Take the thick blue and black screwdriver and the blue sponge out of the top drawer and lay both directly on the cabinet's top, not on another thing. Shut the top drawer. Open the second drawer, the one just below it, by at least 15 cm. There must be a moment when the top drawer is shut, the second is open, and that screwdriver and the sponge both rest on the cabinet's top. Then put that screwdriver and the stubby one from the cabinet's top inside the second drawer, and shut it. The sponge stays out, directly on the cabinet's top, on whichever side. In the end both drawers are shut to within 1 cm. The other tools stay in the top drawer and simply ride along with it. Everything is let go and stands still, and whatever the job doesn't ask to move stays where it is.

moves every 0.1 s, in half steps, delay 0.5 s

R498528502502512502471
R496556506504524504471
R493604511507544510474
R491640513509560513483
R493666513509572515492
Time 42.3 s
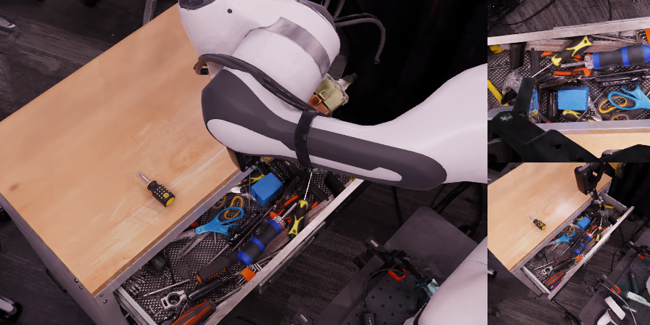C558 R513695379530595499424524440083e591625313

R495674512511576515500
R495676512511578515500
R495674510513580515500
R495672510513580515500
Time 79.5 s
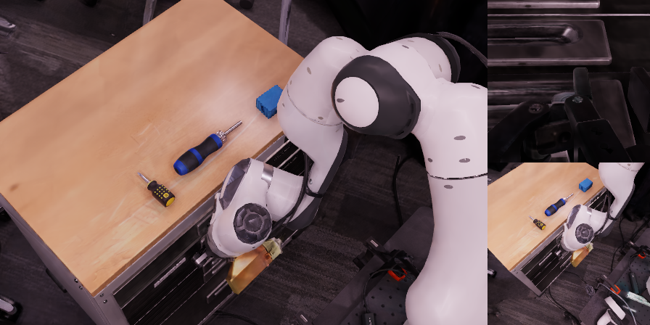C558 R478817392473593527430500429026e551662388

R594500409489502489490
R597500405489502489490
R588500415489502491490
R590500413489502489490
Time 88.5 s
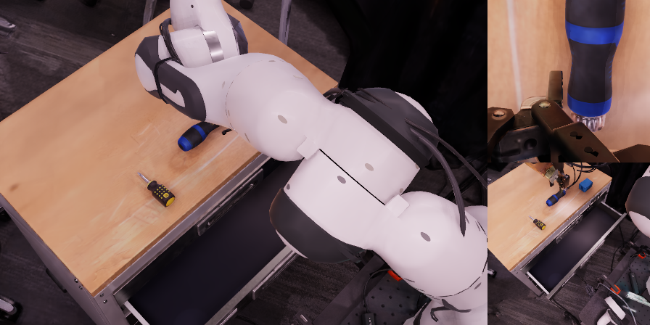C558 R476755442500600500427500568054e528649342

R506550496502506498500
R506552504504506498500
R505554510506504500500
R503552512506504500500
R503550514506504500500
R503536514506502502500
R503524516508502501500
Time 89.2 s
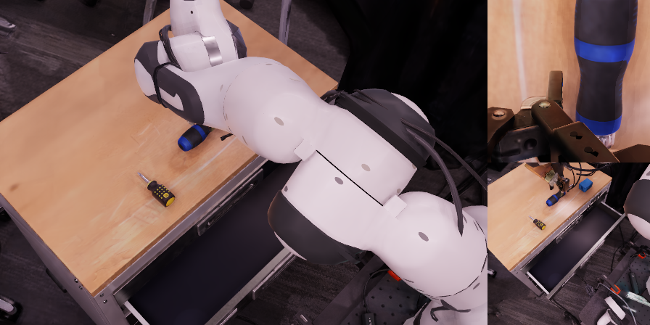C558 R476759440500600497427502568054e527650342

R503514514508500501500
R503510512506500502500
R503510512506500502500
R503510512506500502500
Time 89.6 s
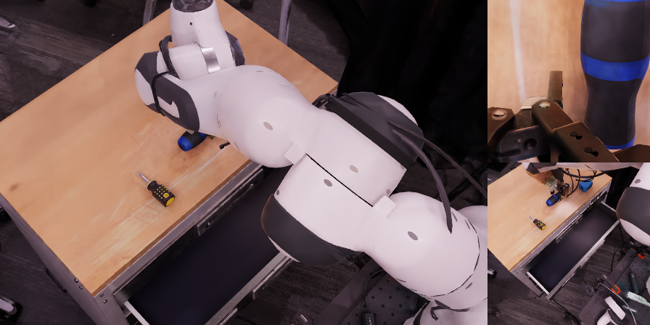C558 R476765439501600497428503570054e525652343

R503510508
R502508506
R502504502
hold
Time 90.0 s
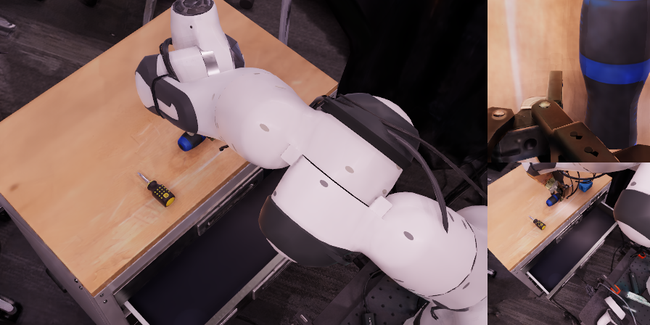C558 R476766440501600498428502570054e524653343

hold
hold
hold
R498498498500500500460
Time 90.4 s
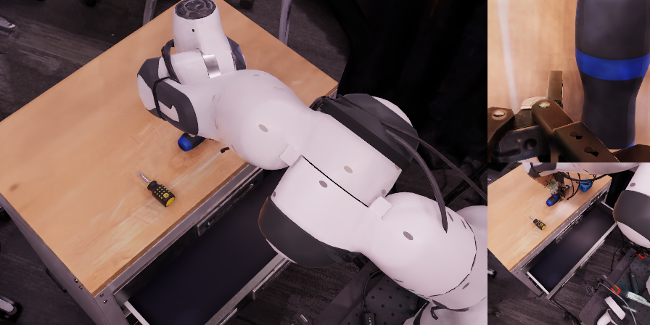C558 R477767441500600500428500570054e524653343

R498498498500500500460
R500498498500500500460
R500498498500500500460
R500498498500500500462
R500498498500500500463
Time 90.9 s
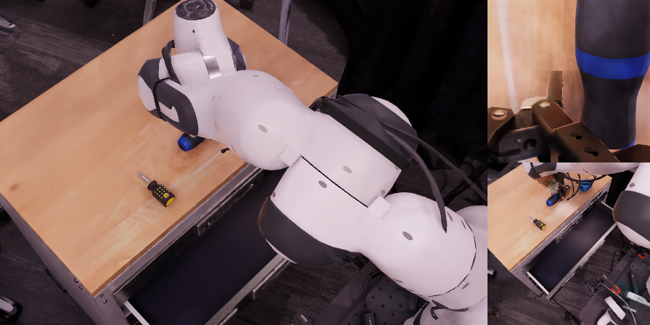C558 R477767441500600500428500570052e524653343

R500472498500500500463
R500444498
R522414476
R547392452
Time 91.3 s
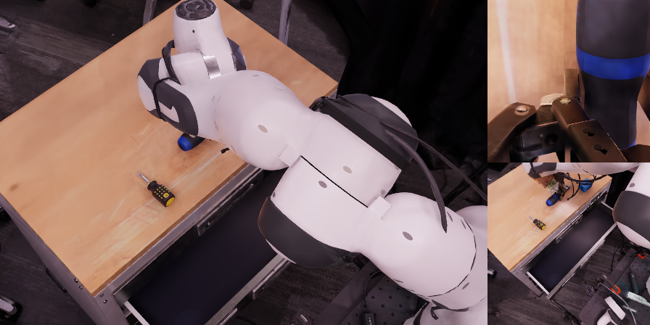C558 R477767441500600500428500570037e524653343

R584412414496502500490
R612442381494504502490
R628476360492504503490e649388433
R628500356494504504490e656400440
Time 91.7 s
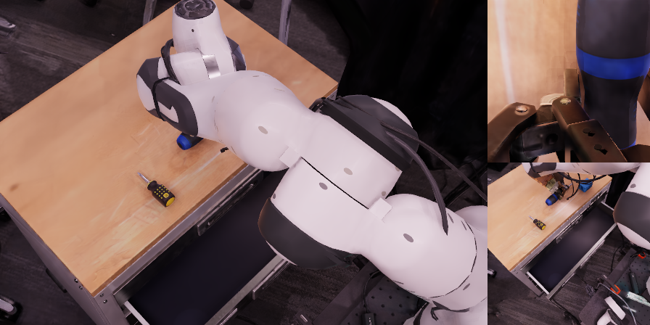C558 R476763442499600502428498569037e526650340

R594512383494502504490
R584544391494502504490
R585570399
R584604418500502500490
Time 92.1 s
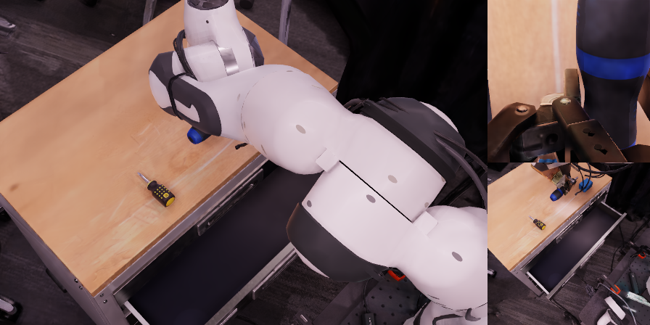C558 R488751433500600504428497569037e537640332

R575628430
R553628454502502502490
R532604472
R519598485
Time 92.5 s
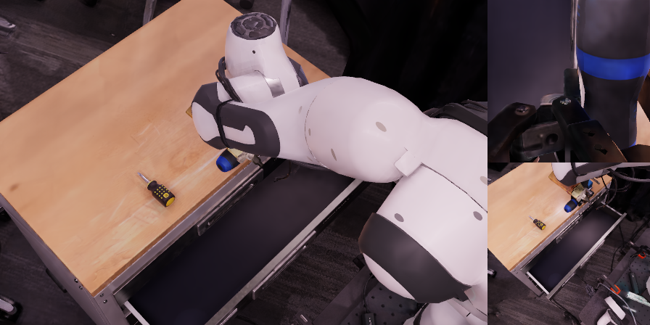C558 R501755416497600502429496570037e551631325

R510574495
R508598499
R510626505
R509646509502500494490
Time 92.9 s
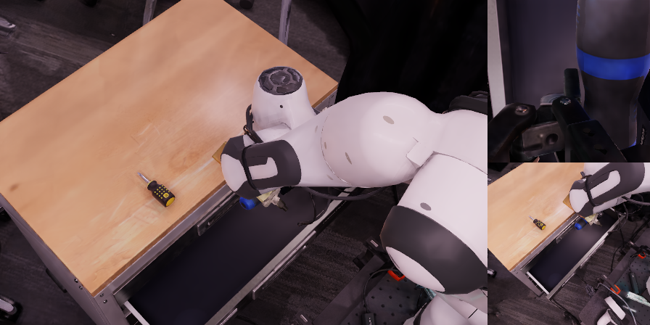C558 R511774406498600503429496570037e553630328

R507658514501498492490
R499648518501498492490
R491636519502498494490e377624521
R486608521e400608505
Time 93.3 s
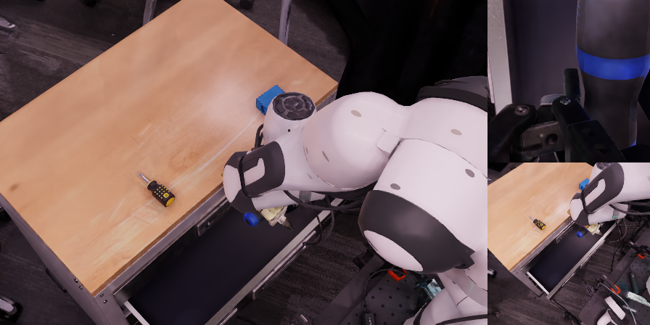C558 R512786403493600503430493571037e545635335

R481586519
R477568512
R477556508
R476540504e467546490
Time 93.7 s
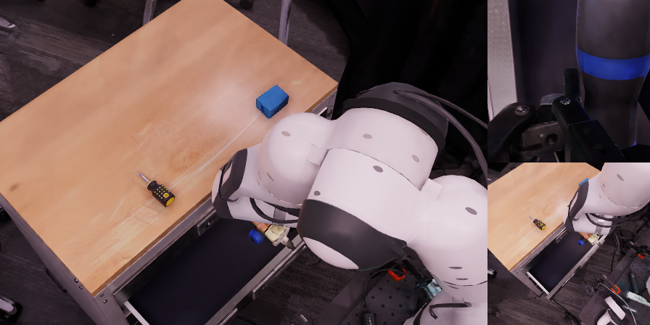C558 R515805403496600503431495572037e530647340

R478526504496498504490e477532492
R478516504496498504490
R482510503496498504490
R482506501496498504490
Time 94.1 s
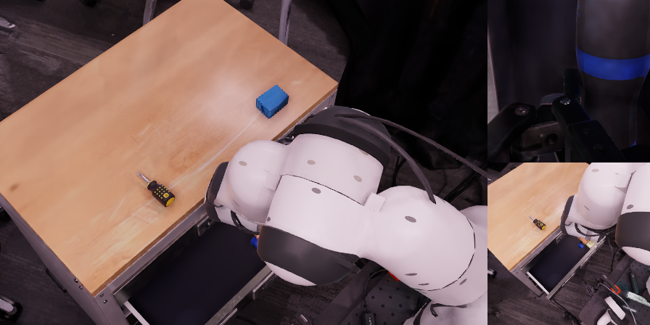C558 R515816405498600505430495571037e520657340

R484506501494498504490
R486504503
R490504503
R496502502
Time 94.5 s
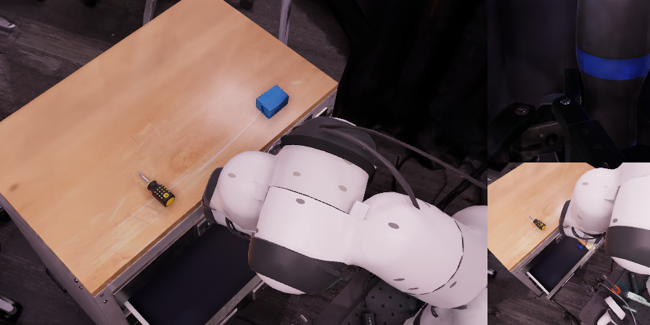C558 R515818405498600506430495571037e517661339

hold
hold
hold
R502498498500500500514
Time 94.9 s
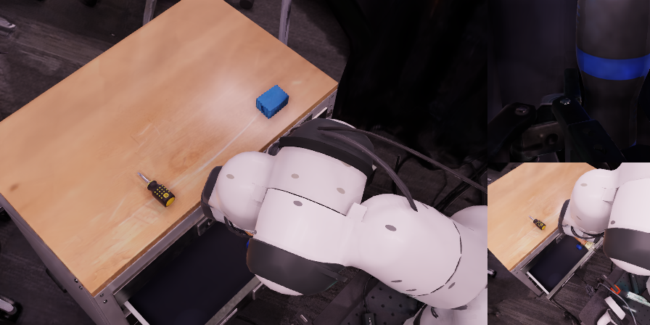C558 R513819405496600503430495571037e517662339

R502498498500500500513
R502498498500500500513
R502498498500500500508e495506482
R502470498e508482469
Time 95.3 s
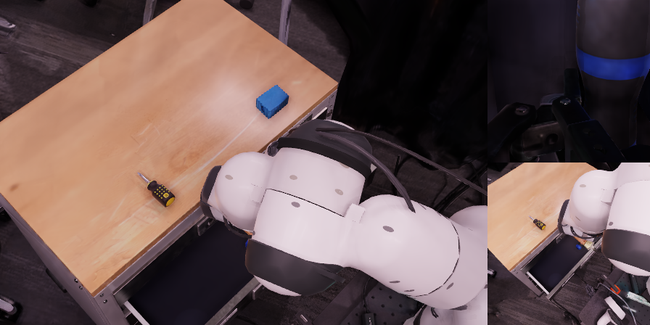C558 R512819405496600503430495571037e517662339

R502442498
R504396494
R503356486
R496326472496494502505
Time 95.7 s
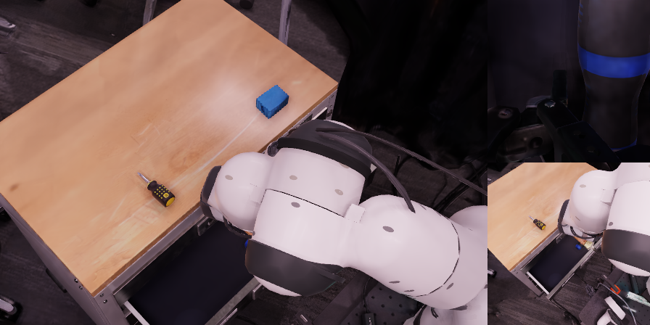C558 R512819405496600503430495571050e517662338

R491314459492488505505e654348446
R482316441490468505500e677352453
R477336432488456505500
R481390433488462503500
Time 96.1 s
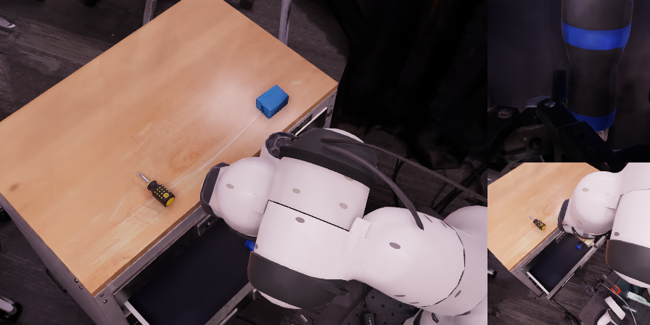C558 R513809409499600507428495569050e521656332

R479410435488458503500
R490442453490466501500
R481416461494454496500
R461408467498440496500
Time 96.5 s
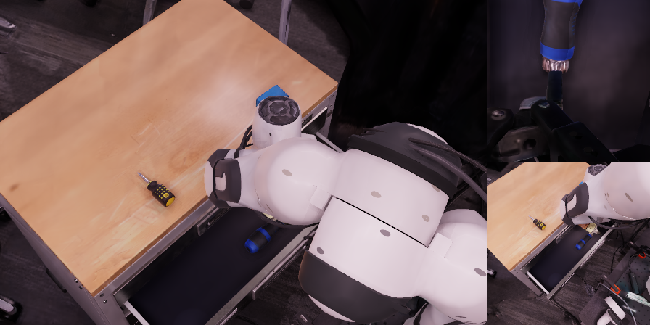C558 R509779409499600508418494557055e537640323

R438398475500428494500
R411414489504422494500
R394434498505420492500
R396470506503428492500
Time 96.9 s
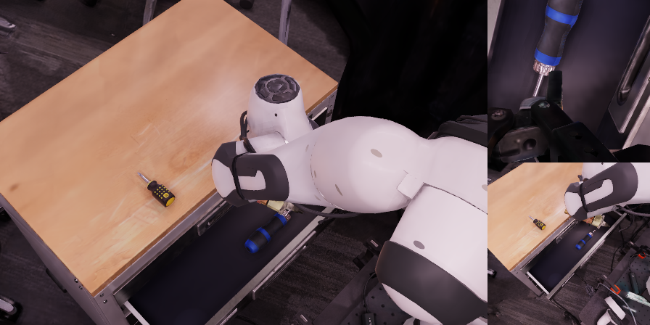C558 R505766402495600502408495540055e553631318

R406490507500442494500
R405502513496450498500
R415502514494458500500
R391504518496448500500
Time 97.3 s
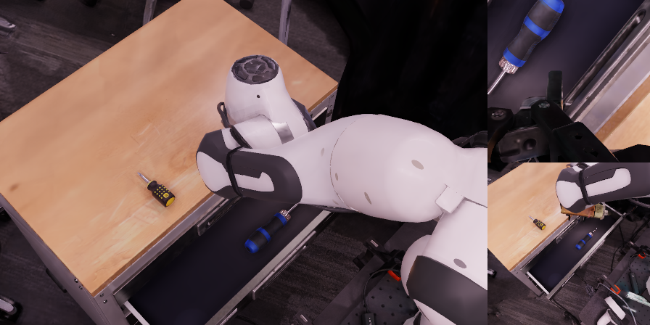C558 R493752398496600501400496503055e557629317

R367512518500438498500
R369518518502442496500
R383530519504450494500
R423532520503468492500
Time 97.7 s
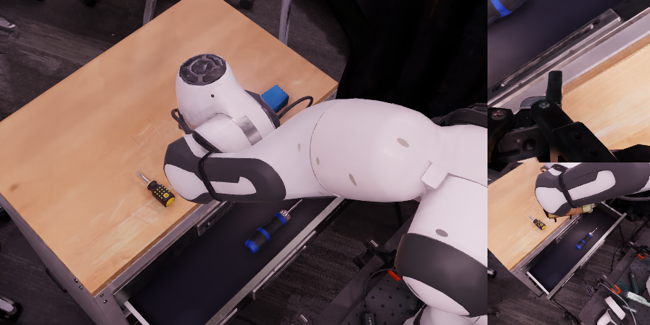C558 R478752398499600501403499475055e553630323

R453528520504482494500
R475516520502492496500
R483506515
R485500511
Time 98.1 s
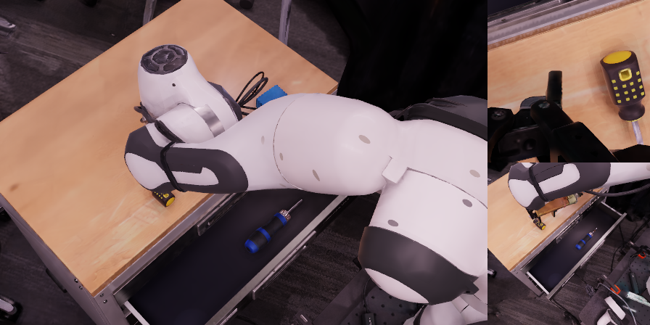C558 R461751398497600499414497448055e544635326

R485500509
R488500507
R492502505
R496504502
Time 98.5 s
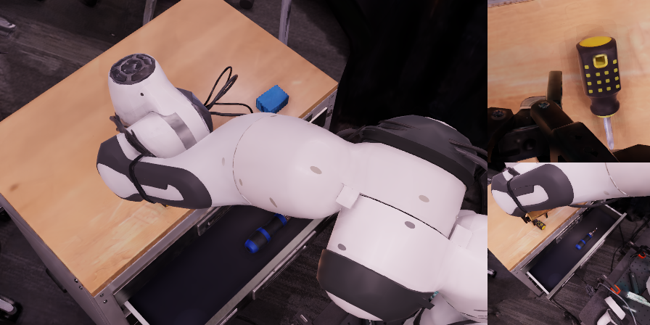C558 R457755399502600501419502442055e536640325

R498504500
hold
hold
hold
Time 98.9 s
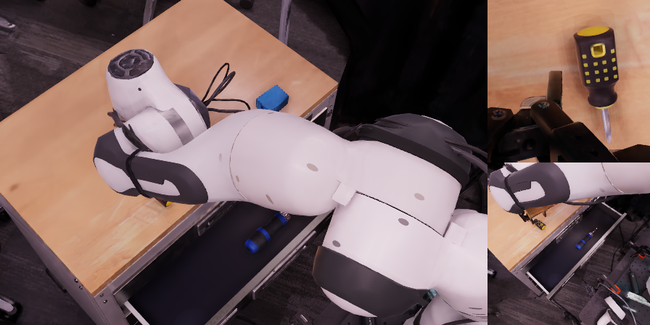C558 R456755400500600499419500442055e535640326

hold
R498512500500484502500
R498526502500466502500
R498538502500468502500
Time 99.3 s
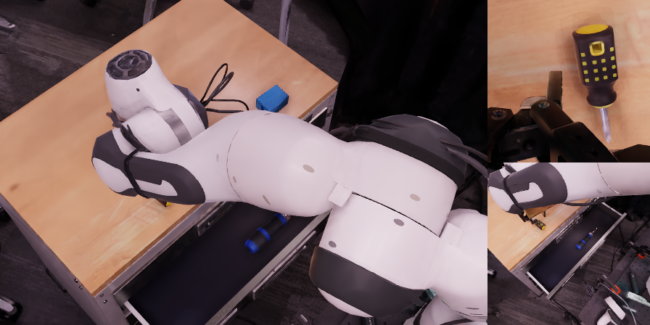C558 R456755400501600500419500442055e534641326

R498544506502476502500
R497546508504486502500
R495546508504492502500
R495544508504496504500
R495542508506498504500
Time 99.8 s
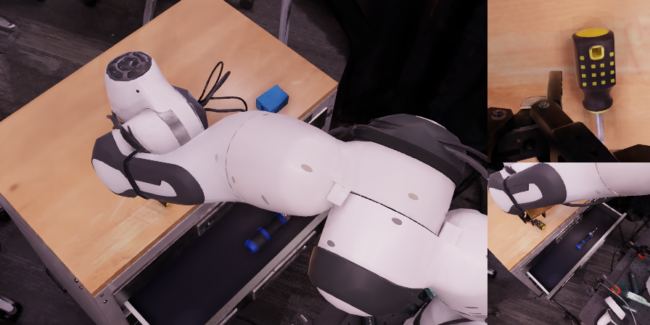C558 R456757400501600498426499433055e534642326

R495528510506500504500
R497516508506500504500
R494506506
R494500506
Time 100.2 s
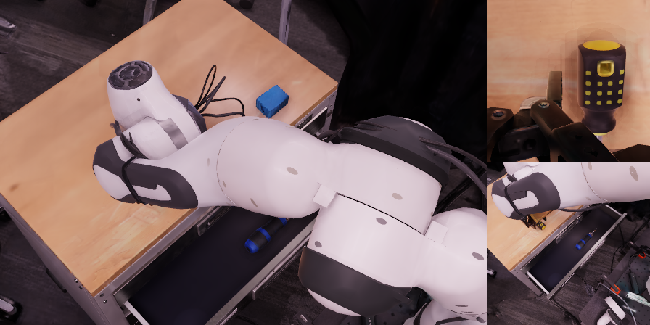C558 R456764399502600497430499429055e531644327

R494498506
R494498506
hold
hold
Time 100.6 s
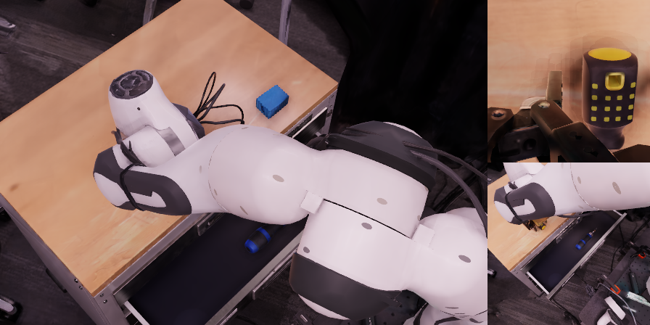C558 R456768400502600498430500429055e529646327

R504502498
R506500496
R504500496
R502496496
